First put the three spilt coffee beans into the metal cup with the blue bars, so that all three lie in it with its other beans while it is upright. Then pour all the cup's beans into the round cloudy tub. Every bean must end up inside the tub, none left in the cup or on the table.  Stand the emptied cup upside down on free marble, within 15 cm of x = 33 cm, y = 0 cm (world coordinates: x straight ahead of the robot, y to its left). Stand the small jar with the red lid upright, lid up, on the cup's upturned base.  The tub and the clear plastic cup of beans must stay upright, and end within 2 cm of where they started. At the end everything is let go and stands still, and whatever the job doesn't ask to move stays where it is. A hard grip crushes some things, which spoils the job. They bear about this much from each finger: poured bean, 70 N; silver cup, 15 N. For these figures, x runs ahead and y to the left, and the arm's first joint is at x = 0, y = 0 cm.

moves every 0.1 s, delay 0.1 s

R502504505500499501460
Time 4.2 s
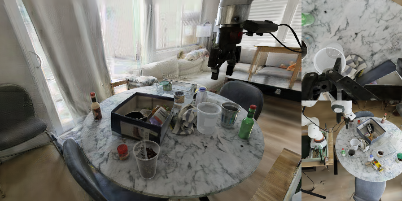C527 R564550378501600495417498444088e634468285

R504508510500497501460
R510519525500493503460
R516529539499489504460
R524542555499485506461
R529551567500483506470
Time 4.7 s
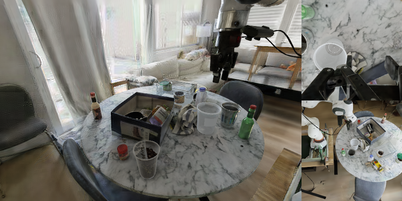C527 R565555384497600495421494439053e633467290

R532556573500481507480
R533558576500480507489
R531557576501479507500
R527555578501479508500
R524554580501479508500
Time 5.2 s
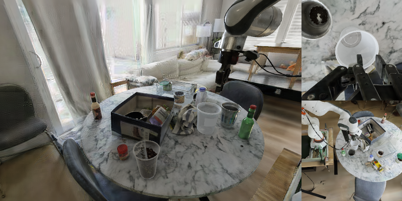C527 R578575409488599494438488423028e625464309

R523555581502479508500
R524557582503479508500
R526559583504478508500
R528562581505478508500
R529564580506478509500
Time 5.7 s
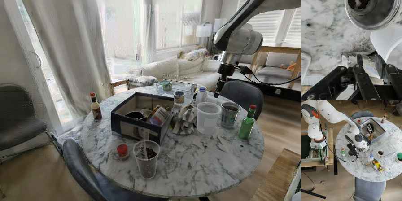C527 R588594434478597493461484409028e609470336

R527564565508479509500
R523563552510479509500
R517556533511482509500
R512548521512485508500
R506533513511489506500
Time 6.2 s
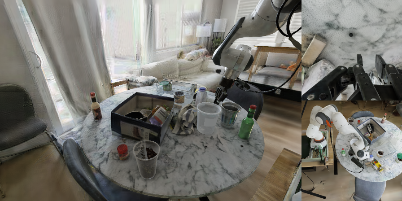C527 R599618452471596496485491402028e604484359

R503521508509492505500
R499509507506495504500
R498501505504497503500
R498498505503498503500
R498497505503499502500
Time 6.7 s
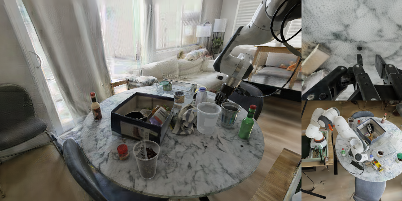C527 R601626453468595500493498400028e605488364

R498497504502500503500
R498497504502500503500
R499497503
R500498502
R500498501
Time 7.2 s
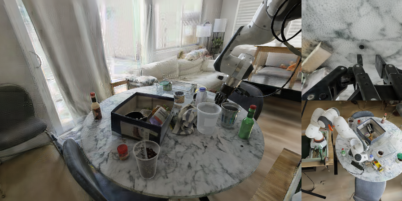C527 R600626454466594501494499400028e606488364

hold
R499499499
R499499499
hold
hold
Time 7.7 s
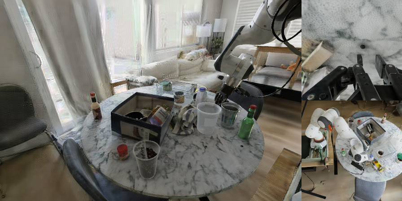C527 R600625455465594502494500400028e606489364

hold
R501503501
R502507502
R503512504
R504516505
R504518505
R503518505
R502516505
R501514505
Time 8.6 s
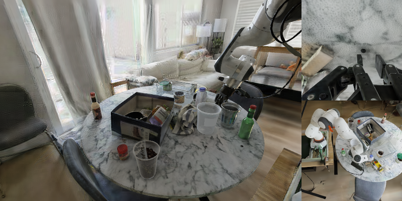C527 R601628455465594502494500400028e607490365

R501513505
R501513505
R501511505
R502510505
R502509504
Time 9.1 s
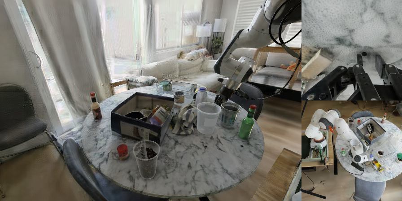C527 R601630455465594502494500400028e606491366

R502508504
R501508504
R501508504
R501507504
R501506503
R501506501
R501506499
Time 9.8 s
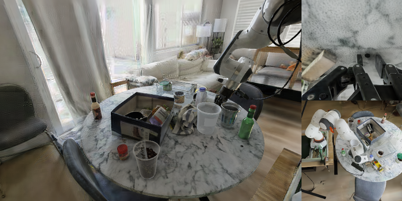C527 R601630456465594502494500400028e606492367

R501506498
R501506498
R501505498
R502503498
R503502498
R503501499
R503501499499500499472
R503501498499500499472
R503501497499500499474
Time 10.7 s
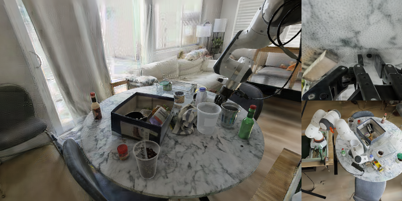C527 R601630457465594503494500400021e607492367

R502501496499500499484
R502498495499500499491
R502498496499500499491
R504491494499499498491
R505484493
R508464485499499495491
R510444477499498492491
R509421462499497488491
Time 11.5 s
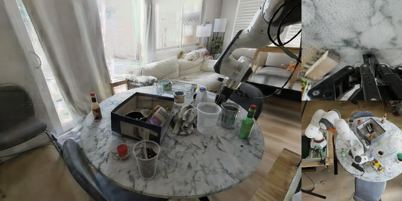C527 R603628457467594503495501400010e607490365

R504406446498497486491
R499406432497497485491
R496412422497498486491
R495435412497499487491
R496455407497499488491
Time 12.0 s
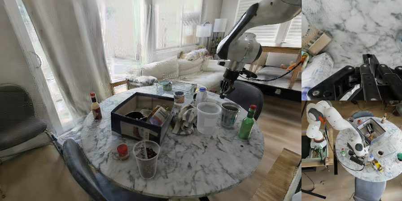C527 R605600447486599502501502400010e608474345

R497479410498499489491
R498495417498500491491
R498505437499500493491
R498510456500501495490
R499506472501501497491
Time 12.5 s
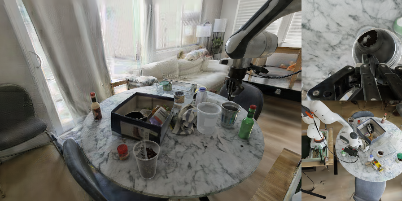C527 R604595423498600499504499400010e617465325

R500502482
R500498487
R500496489
R500495489
R500496490
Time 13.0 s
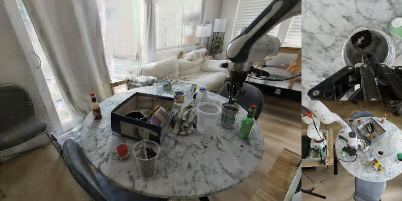C527 R604597420500600499504499400010e618465323

R500496492
R501498495
R501499499
hold
R501502502
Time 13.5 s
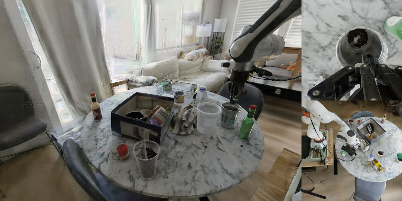C527 R603595417500600500503500400010e620464319

R500502502
R500502502
R500502502
R501502502
R501502502
R501502502
R501501502
R500500502
R500500503
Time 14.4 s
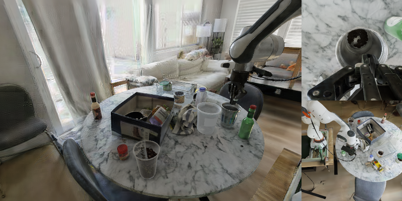C527 R603596417500600500503500400010e619464320

R500499503
R500499502
hold
hold
hold
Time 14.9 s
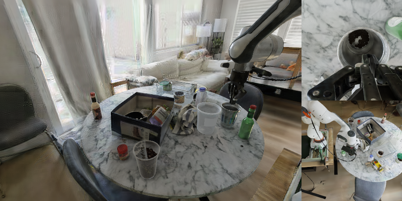C527 R604596418500600500503500400010e619465321

hold
R500504500
R501509501
R501521502
R501532504
R500539503
R499542501
R499534500
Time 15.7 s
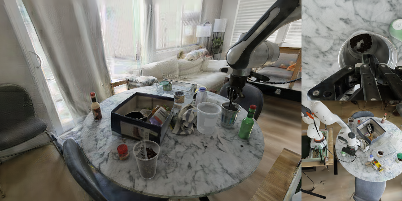C527 R604603419502600500502500400010e616466326

R498525499
R497513499500499502514
R496505499501499503507
R496500499501500503507
R495499499
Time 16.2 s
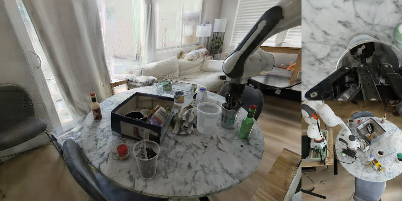C527 R605611419502600499502499400017e612468332

R496499498
R496499498
R496499498
R497500497
R498500497
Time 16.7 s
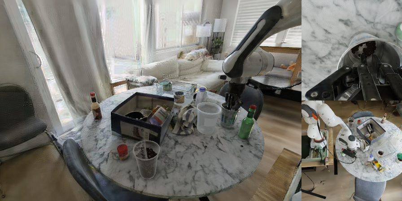C527 R604611420501600500502500400016e612468332

R499500497
R499499497
R499498498
R499498499
hold
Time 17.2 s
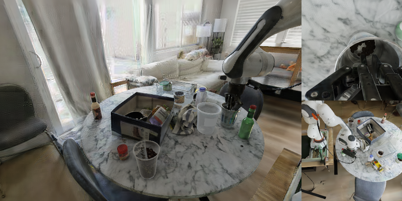C527 R604611419500600500502500400016e612468332

hold
hold
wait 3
R501493500
R501486500
R501473500
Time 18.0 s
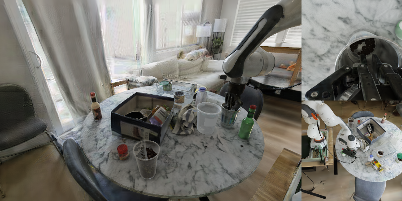C527 R604610419500600501503501400016e612467331

R502462499
R503461497499500497500
R505464496499500496500
R505469489500501492500
R503474482501501489500
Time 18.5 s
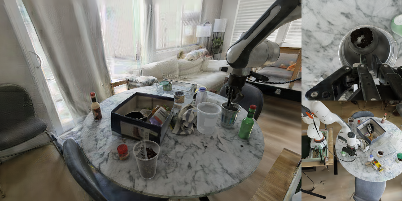C527 R602600419499600502504502400016e617465323

R497480465502501483512
R492484450504500478512
R489495436505500474509
R489504429506500471500
R491516427507500469500
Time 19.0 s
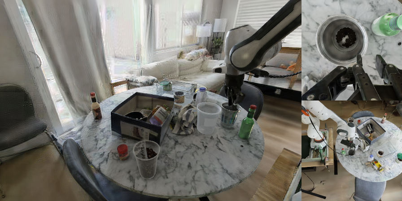C527 R597595404521598504507503400029e620463312

R492524430507500468500
R492532439507500469500
R492537448507499471500
R494545468505499472500
R496552483502499473500
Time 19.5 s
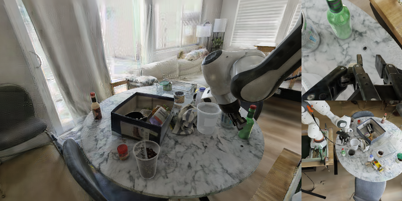C527 R592605377553584511511506401028e614464310

R500552500500501475500
R501550512498501478500
R503540518498502482500
R504530518499501486500
R503518517501501490500
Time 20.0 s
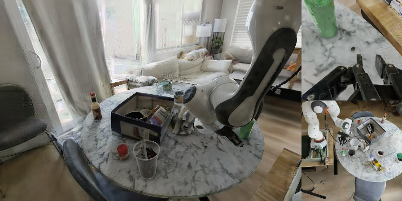C527 R593620372572569508512499401028e595470330

R502508516503500494500
R501502515504499495500
R501499513504499496500
R502498512504499496500
R502499512504499496500
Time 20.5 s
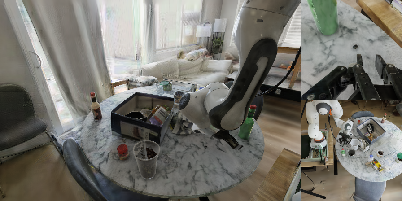C527 R594624373574566506511497401028e591474336

R501500510503499497500
R500501506
R500502502
hold
hold
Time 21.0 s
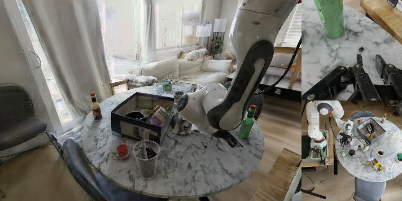C527 R594624376576564509512500401028e589475337

hold
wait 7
R505500501
R510502503
R520505505
R529509506
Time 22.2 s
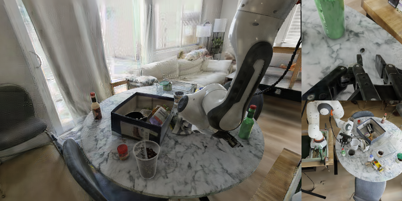C527 R595624377577563509512500401028e589475338

R528513504
R524515502499501503500
R514515499499501503500
R507514498499501503500
R502514497
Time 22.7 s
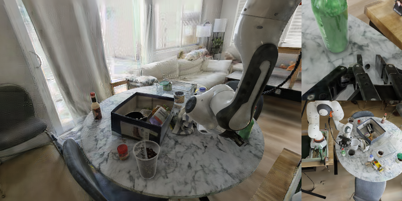C527 R604626379578562510512500401028e591475339

R500514497
R500513497
R500511498
R500510498
R500509499
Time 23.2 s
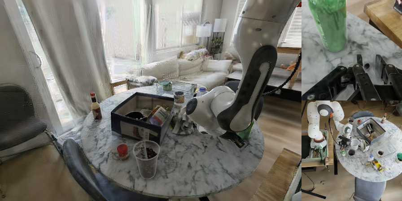C527 R604627379577562510513500401028e590476340

R500509499
R500508499
R501505499
R500503499
hold
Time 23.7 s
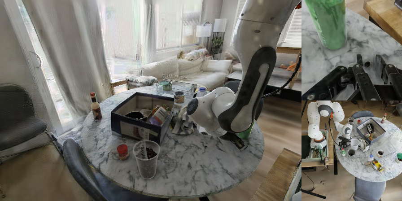C527 R604629379576564509512500401028e590477342

hold
hold
R498499500500500500472
R499498500500500500472
R499498499500500500475
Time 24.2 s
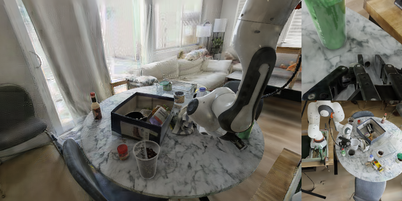C527 R604629379576564509512500401021e590477342

R500499499500500500484
R501499499500500500493
R501499499500501500493
R499493498501501501493
R497488498
R494473496502502506493
R493457494503503510493
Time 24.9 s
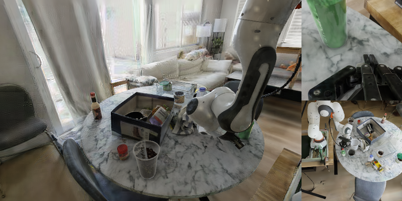C527 R603629379576565509512501401007e592476340

R496442497503506516493
R500431501502507520493
R501430514500506525493
R502433526499505528493
R501442537498504531493
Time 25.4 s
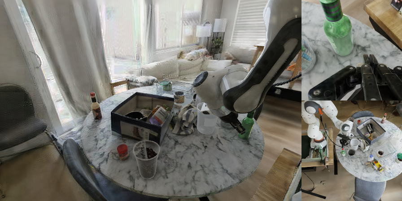C527 R601611383564577507503506400007e606466323

R501450544497503532493
R501462550497501533493
R500469557497501532493
R500481559497500530493
R501491559497500528493
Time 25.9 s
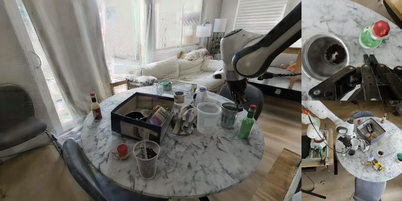C527 R603594401530595503495505400007e620463309

R500502551497499524493
R499511544497499520493
R497516532498499513493
R495517523498498509493
R493512515499498505493
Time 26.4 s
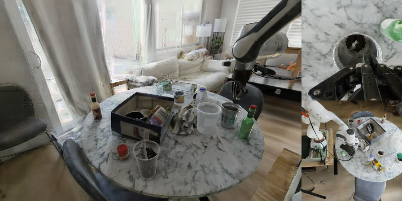C527 R606594416504600501492501400007e621464317

R493507510499497504493
R493502508500498503493
R493500507500498503493
R493500506500498502493
R493500505500498502493
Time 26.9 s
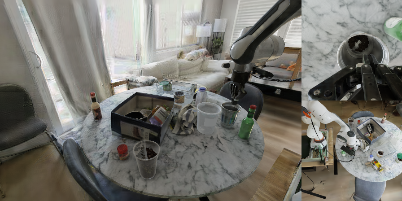C527 R605596418502600500492500400007e619464320

R494501505
R496501503
R498501502
hold
hold
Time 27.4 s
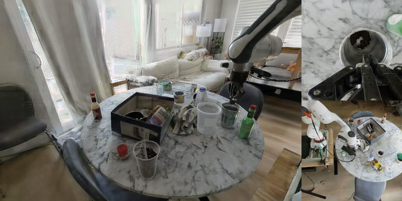C527 R604596419500600500494500400007e618465322

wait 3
R501504499
R501509499
R501521499
R501533498
R501539497
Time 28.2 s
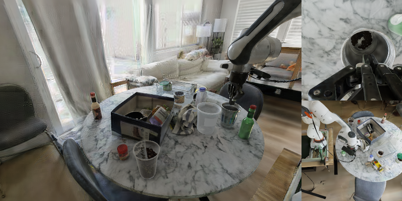C527 R604599420500600501494501400007e617465324

R501541496
R500533497
R500524497
R499513497500499500514
R499505497500499501508
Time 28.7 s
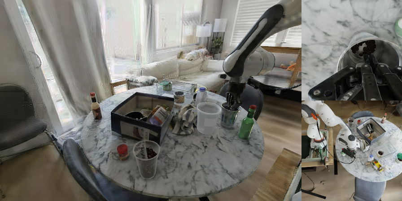C527 R604611419501600500494500400007e612468332

R498501497500500501508
R498499497
R498499497
R498499497
R498499497
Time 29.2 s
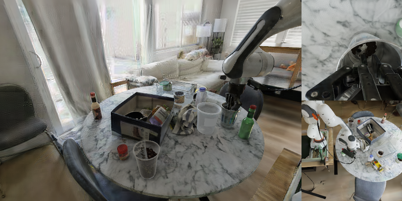C527 R604612419501600500494500400015e611468333

R498499497
R499499497
R499499497
R500499498
hold
